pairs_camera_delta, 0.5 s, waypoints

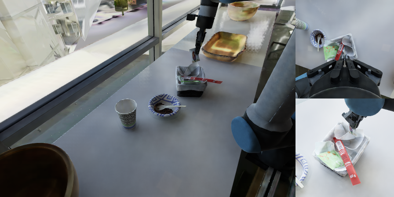R 248 -239 803, -10 85 52, 40 -44 80, 4. Camera 561, -4 -75 -66

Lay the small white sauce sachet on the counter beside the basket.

position x=+84 y=-39 z=+65 rotation rx=-11.5 ry=+14.9 rz=+31.9 grip=-4
